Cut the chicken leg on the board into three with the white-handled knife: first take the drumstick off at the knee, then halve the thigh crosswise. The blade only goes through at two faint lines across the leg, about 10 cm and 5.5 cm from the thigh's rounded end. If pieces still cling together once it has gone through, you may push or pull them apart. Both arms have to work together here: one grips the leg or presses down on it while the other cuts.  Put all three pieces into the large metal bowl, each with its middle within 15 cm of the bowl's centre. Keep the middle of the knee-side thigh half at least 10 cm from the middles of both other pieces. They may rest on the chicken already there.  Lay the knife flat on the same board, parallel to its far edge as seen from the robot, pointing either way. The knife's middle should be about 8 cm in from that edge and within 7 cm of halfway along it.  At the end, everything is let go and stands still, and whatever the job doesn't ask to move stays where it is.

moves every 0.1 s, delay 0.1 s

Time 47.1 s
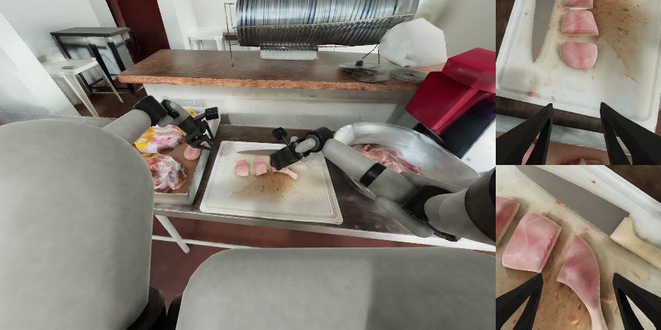C546 R532628380471582549586499552076e590575290 L470606377557582508515500401049e424554284

R498502499
hold
hold
hold
R502509504501500500500
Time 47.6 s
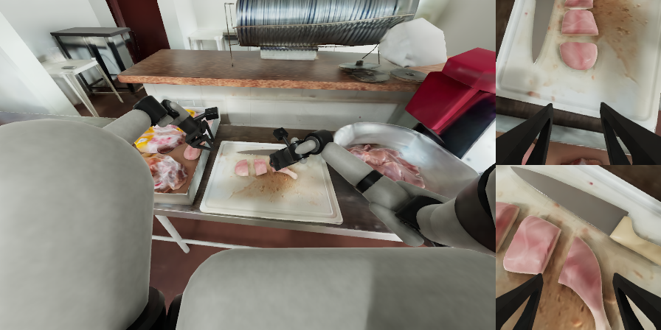C546 R532628380470581550587501549076e589580288 L470606377557582508515500401049e424554284

R504519506501499499500
R503524504
R500521501e492510495
R497512501e492512494
R496509498
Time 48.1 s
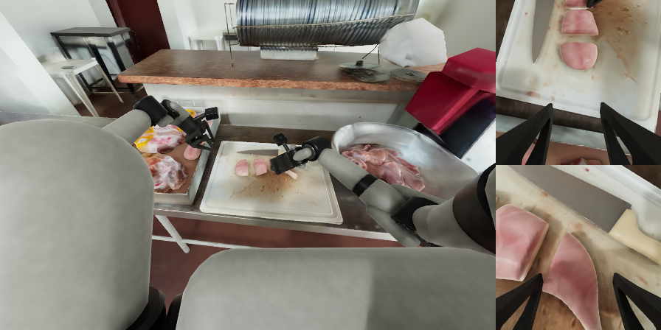C546 R533637381472581551587499550076e587582288 L470606377557582508515500401049e424554284

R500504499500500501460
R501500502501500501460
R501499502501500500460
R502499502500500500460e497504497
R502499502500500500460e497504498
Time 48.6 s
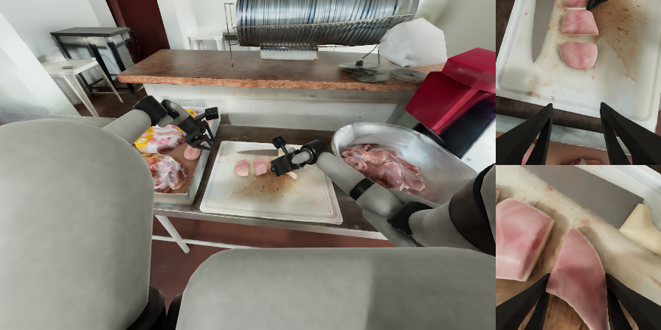C546 R533639381471581551586499551057e586583287 L470606377557582508515500401049e424554284

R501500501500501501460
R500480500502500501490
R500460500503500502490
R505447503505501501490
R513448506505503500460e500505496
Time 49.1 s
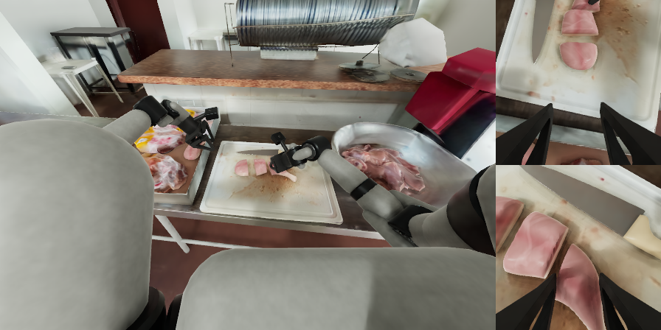C546 R530630379467579551586503552036e586585285 L470606377557582508515500401049e424554284

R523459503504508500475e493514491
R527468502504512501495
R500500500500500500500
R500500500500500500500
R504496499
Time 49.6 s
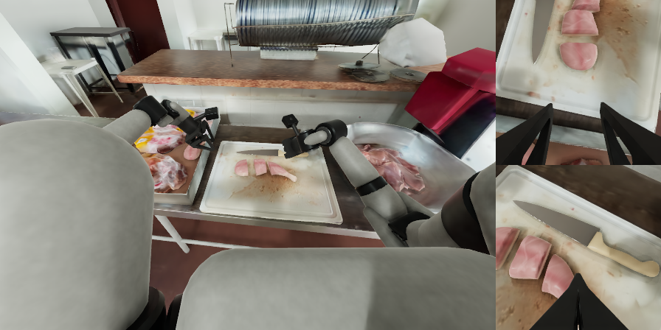C546 R536615382470576558589500545000e586588284 L470606377557582508515500401049e424554284

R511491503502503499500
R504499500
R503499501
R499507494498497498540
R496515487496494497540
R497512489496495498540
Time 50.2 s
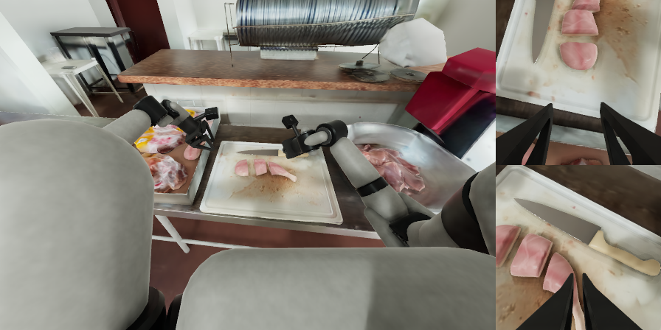C546 R537616380471576558589500545019e586588283 L470606377557582508515500401049e424554284

R498512492497496498540
R498514493498496498533e499503496
R498517492497496498519e499504495
R499510495498498500506
R497508494498498500500
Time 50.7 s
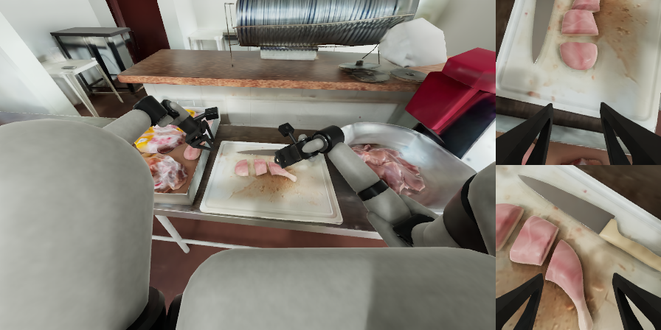C546 R535622377469579553585499552075e588588282 L470606377557582508515500401049e424554284

R499509495498498499500
R498511495498498499500
R501510497
R500508497499498499500
R500510495
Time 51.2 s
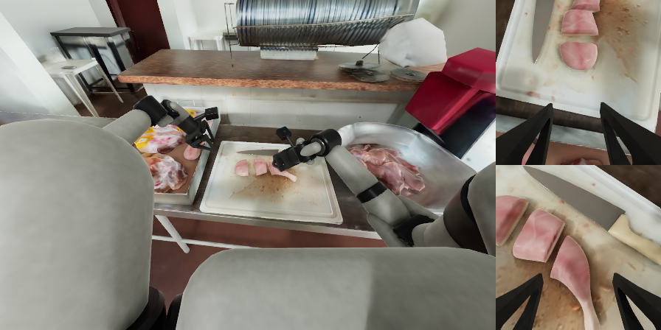C546 R534625376468580551584499554075e588588282 L470606377557582508515500401049e424554284

R501509496499498499500
R502504499
R501504498
R501502499
hold
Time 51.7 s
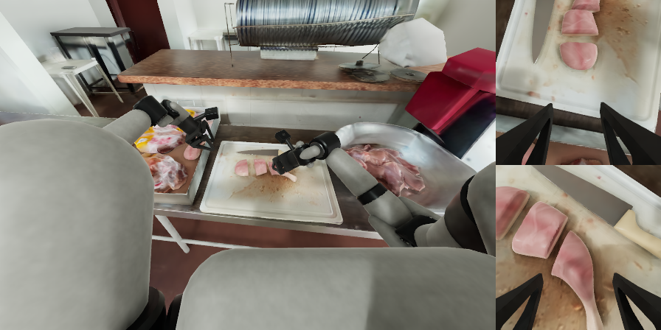C546 R534627375468580550583499555075e589587281 L470606377557582508515500401049e424554284

hold
R501501499
hold
hold
R497509500499499500500
R494516500
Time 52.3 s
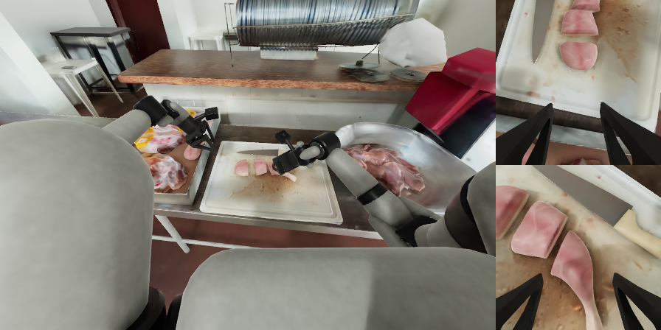C546 R534628374468581549583499556075e589587281 L470606377557582508515500401049e424554284

R493515501499499501500
R494504503
R495502502
R495503502
R496505501
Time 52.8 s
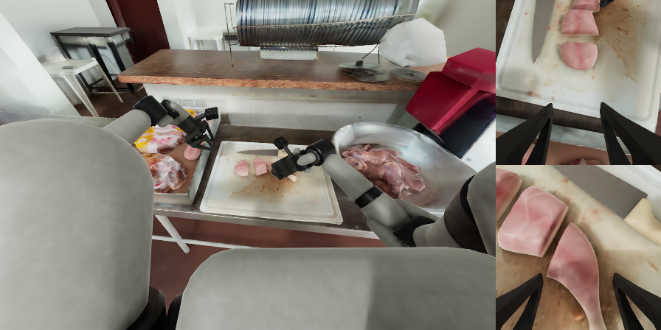C546 R533635375468582548583499556075e588588281 L470606377557582508515500401049e424554284

R496505501
R496504501
R496503500
R495503500
R495501501500500501460
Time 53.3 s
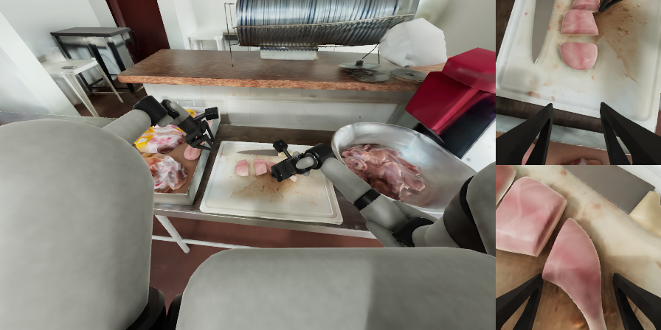C546 R533639374468582548583499556075e588588281 L470606377557582508515500401049e424554284

R496499501500500501460
R498499501500500500460
R498499501500500500460
R498498501500500500460
R498498500500500500460
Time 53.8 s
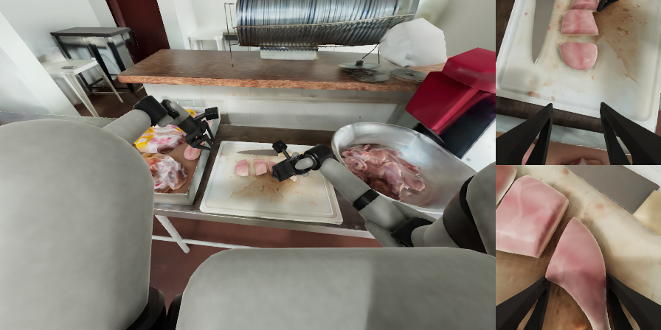C546 R532639375467581548583500557059e587589281 L470606377557582508515500401049e424554284

R499499500
R498498500
R499498500
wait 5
R499499500500500500514
R499499501500500500511
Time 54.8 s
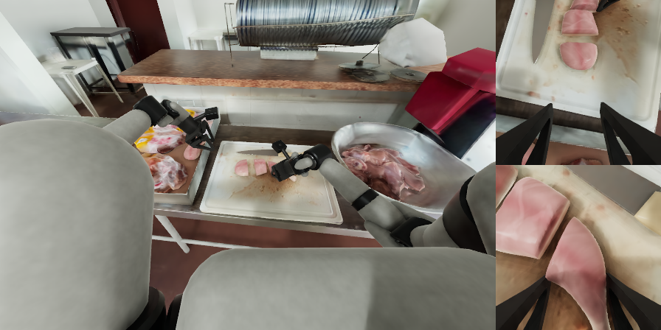C546 R532639375467581548582500557059e587589281 L470606377557582508515500401049e424554284

R497498503500500501509
R497499506
R498500505500500500460
R498500503500500500460
R498499501500499500460
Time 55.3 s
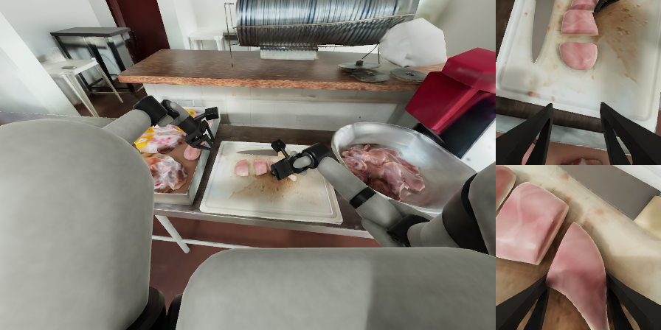C546 R531639376467581548583500556058e586588282 L470606377557582508515500401049e424554284

R499499500500499500460
R499500499500500500460
hold
R500479501501500501490
R500460501503500502490
R502448502505501503490
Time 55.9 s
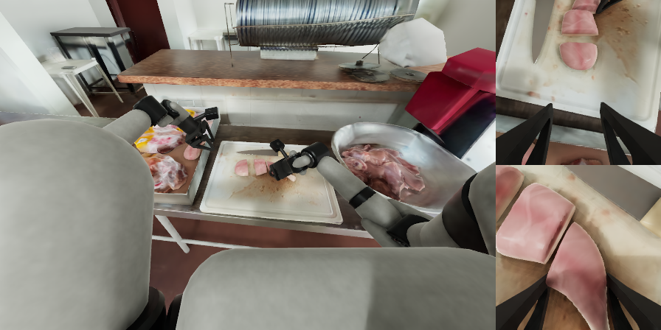C546 R529636374465581546581502558058e586588282 L470606377557582508515500401049e424554284

R511446508506503501490
R521457506504507500490
R528463508504511501490
R535473510505514501490
R532484505503514501490e486516490
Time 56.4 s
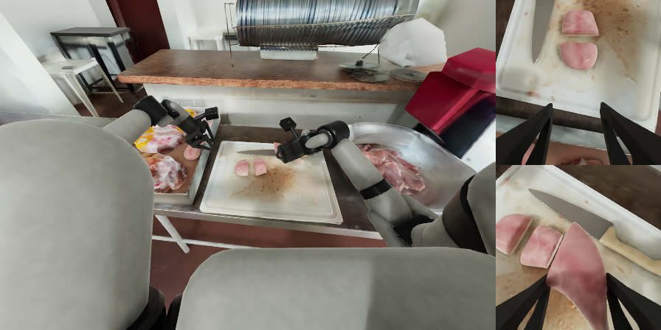C546 R538613378469575558588500547058e586589281 L470606377557582508515500401049e424554284

R531488503502514501490e482517491
R531484507503515501490
R531484507503514501490
R535482508503515500490
R537483506503515500490
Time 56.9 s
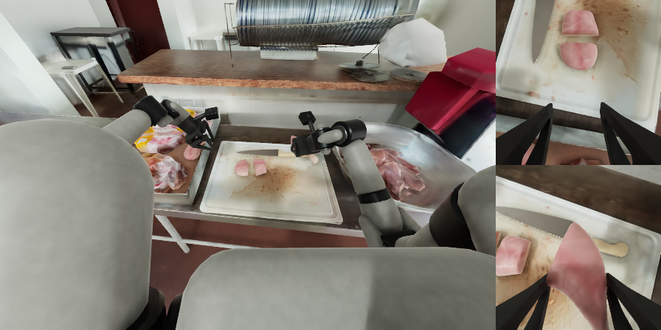C546 R554608381483574565597500525058e580596278 L470606377557582508515500401049e424554284

R535484505503514501490e482507500
R537489502502513500490e485506499
R533492499502511502490
R534493497501509501490
R538494496501509500490
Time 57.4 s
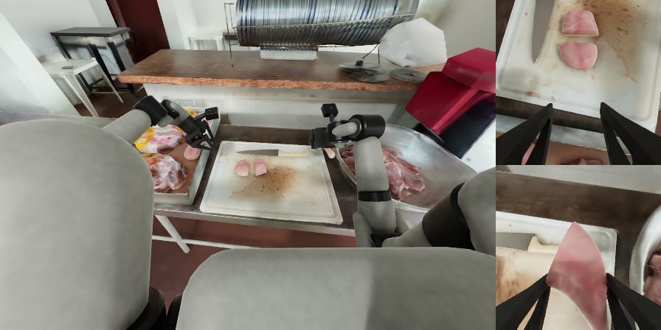C546 R569604382496571570600500506058e575598278 L470606377557582508515500401049e424554284

R537496495501507500490
R537498494501506500490
R539499493500507499490e506500495
R538498494500507499490e506499496
R537497493501506500490
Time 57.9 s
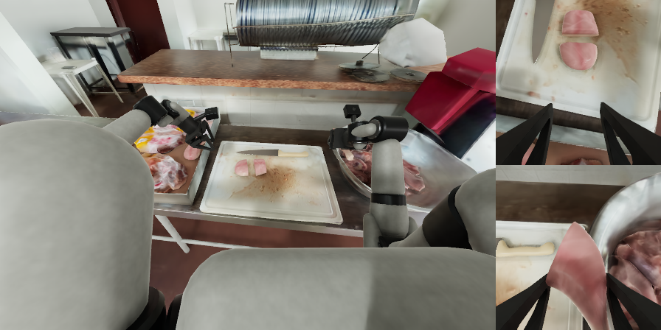C546 R587604381504571570600500494058e578598276 L470606377557582508515500401049e424554284

R537499493500506500490
R539500493500507499490
R537499494501506500490
R538497493501506500490
R539499492500506499490
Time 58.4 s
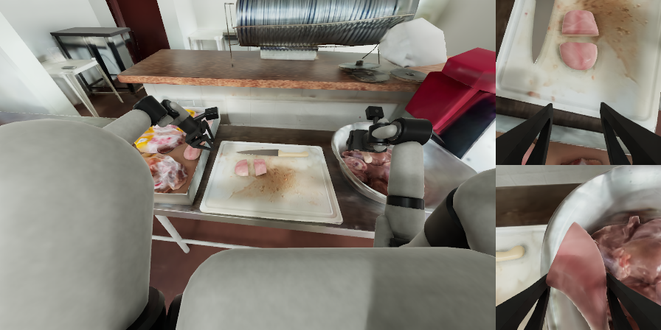C546 R604604378511571570599501484058e582597274 L470606377557582508515500401049e424554284

R538499493500506499490
R538498494500506500490
R538499494500506500490
R537501495500506500490
R533507500498505500490
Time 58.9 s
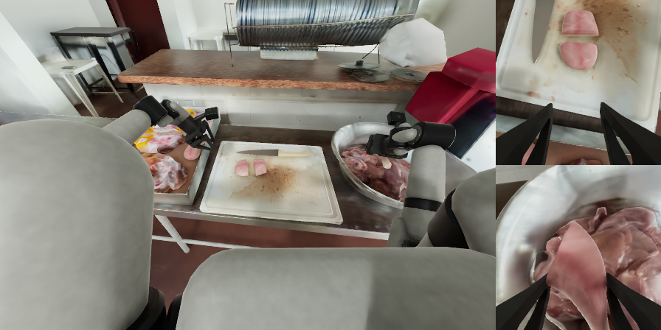C546 R621608374517573567597501475058e587595273 L470606377557582508515500401049e424554284

R528513504496503500490
R522517506494501501490
R519519507493501501490
R511512507497500500490
R506503504e507494499
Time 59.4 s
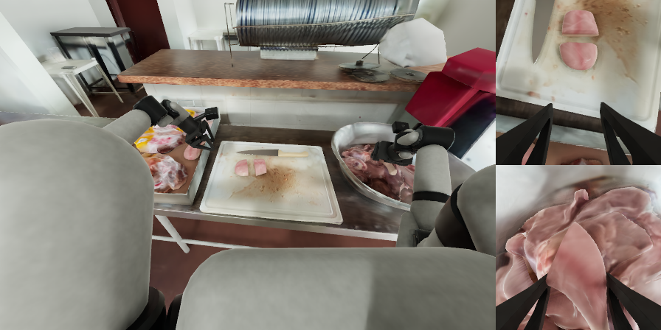C546 R632619375517580558595501470058e592591276 L470606377557582508515500401049e424554284

R504499501501500499514
R505499498499501498511
R506497498500501498510
R505498498
R503484494503501498500
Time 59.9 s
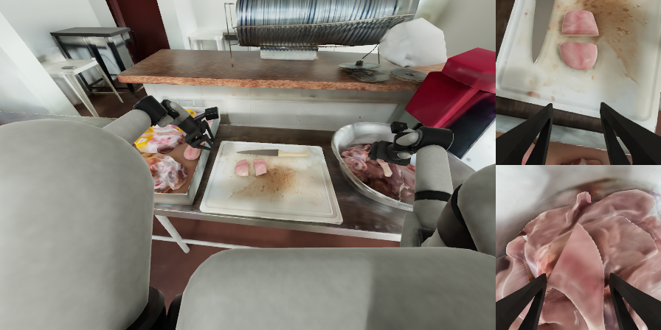C546 R632620377516579560596502472067e593590275 L470606377557582508515500401049e424554284

R501469490507501497500
R500464486508501497500
R500469484507502497500
R499485489504501499500
R501497494
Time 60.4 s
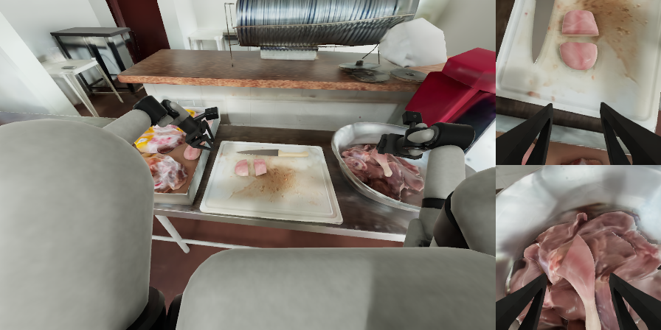C546 R631606373519570568596500472067e593593271 L470606377557582508515500401049e424554284

R502502497
R502500497
R502499498
R502499498
hold
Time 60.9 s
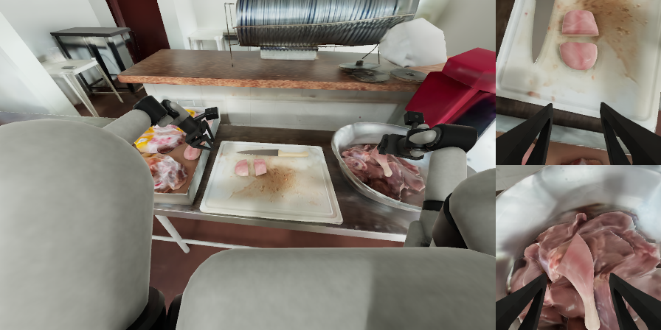C546 R631606373520570568596501472067e592593270 L470606377557582508515500401050e424554284

hold
hold
hold
hold
R486499503500498499515
R472499506501495499515
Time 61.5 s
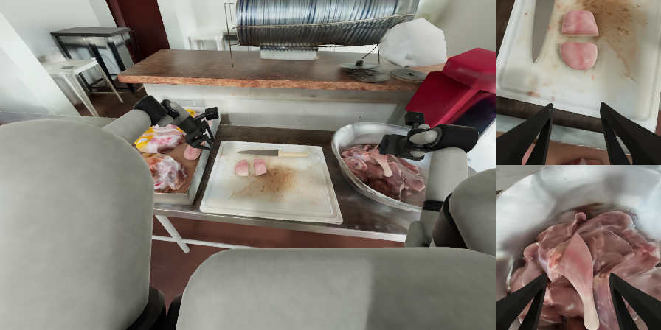C546 R631606372520570568596501472071e592594270 L470606377557582508515500401050e424554284

R464499508501494499508
R464501508501494499500
R465500508501494499500
R465499508502494499500
R466498508502494499500
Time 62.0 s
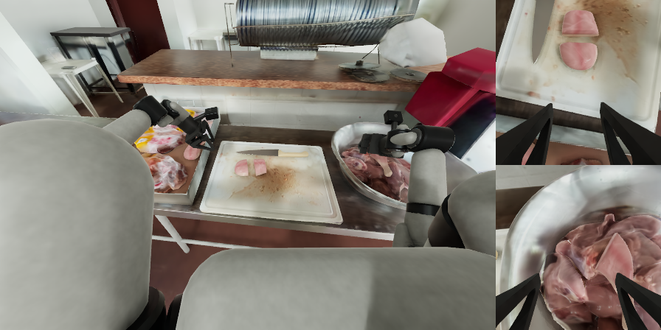C546 R614606376513569572598501481081e588597270 L470606377557582508515500401050e424554284

R466499508502494499500
R466498508502494498500
R466497508502494498500
R466498508502494499500
R466498508503495499500
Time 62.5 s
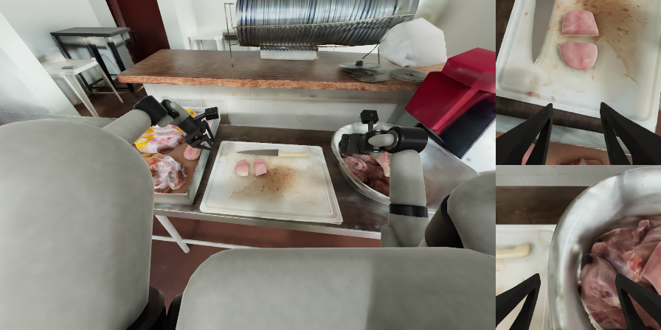C546 R595606379505567574600501493081e583599270 L470606377557582508515500401050e424554284

R465499507502495498500
R464500505501494499500
R466500504500495499500
R467501503500495498500
R465503501500495499500
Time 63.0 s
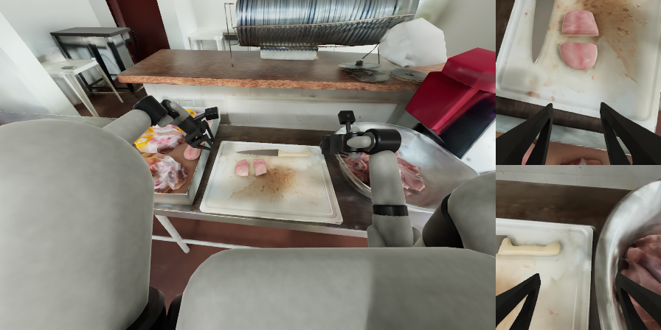C546 R580608381499567574600500502081e579600271 L470606377557582508515500401050e424554284

R467503500499495499500e483504502
R466504499499496499500e481504502
R461506499498494501500
R463506498498495500500
R467506498498496499500
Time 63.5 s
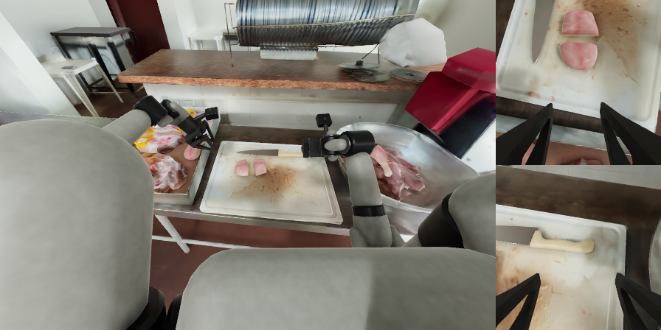C546 R561612380493569572599499511081e572602272 L470606377557582508515500401050e424554284

R466507498498495499500
R467508498497495499500
R467508499497496498500e480501503
R465506499498495499500e478501503
R461505498498494501500
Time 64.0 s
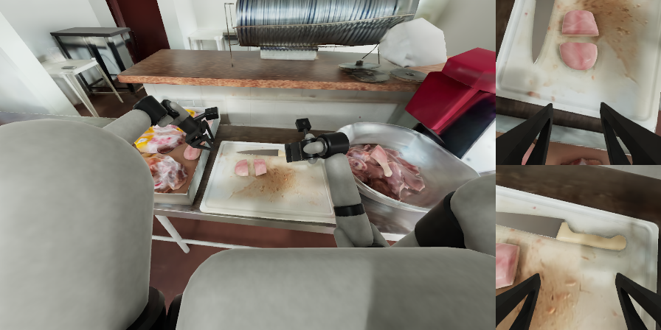C546 R547615379490572569599497517081e566603273 L470606377557582508515500401050e424554284

R464509497497495500500
R465509497497495499500
R466506498498495499500
R466505499499495499500
R466505500499496499500e480497503
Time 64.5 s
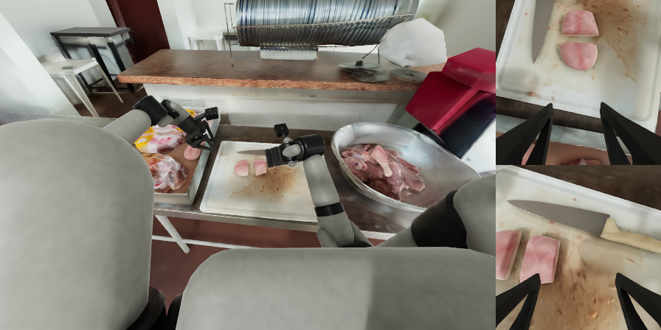C546 R529621377483576563596500527081e558602275 L470606377557582508515500401050e424554284

R465505500499496499500e478497503
R461503499499494501500
R462507497498494500500
R465506498498495500500
R466503500499495500500
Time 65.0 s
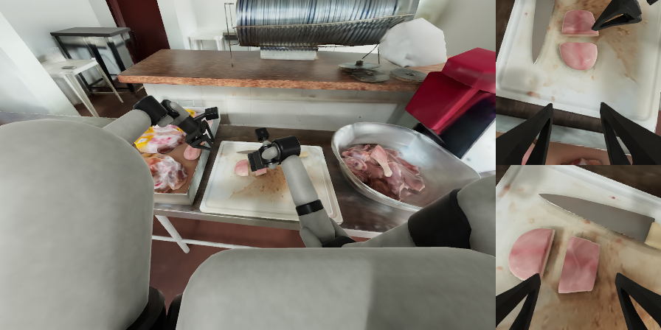C546 R512626376479579558594500534081e550601277 L470606377557582508515500401050e424554284

R472501501500496499500
R479501501500497498500e484495502
R487496502e487497500
R484496500500497502500
R485502498500497501500
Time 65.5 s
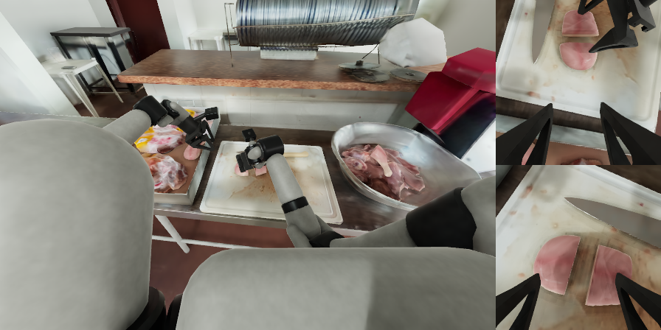C546 R502627377478579557593499537081e543599278 L470606377557582508515500401050e424554284

R486503498
R486499499500498500500
R488498500
R490498500501498499500
R490498500
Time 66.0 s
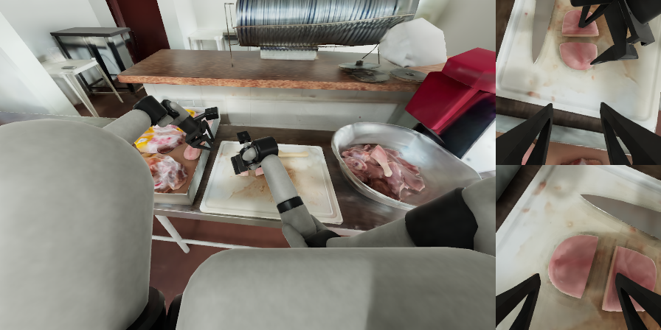C546 R497629375475581554592501540081e541598279 L470606377557582508515500401050e424554284

R491498501501498499500
R494497501
R497496501e495498499
R497496501e495499498
R494496500
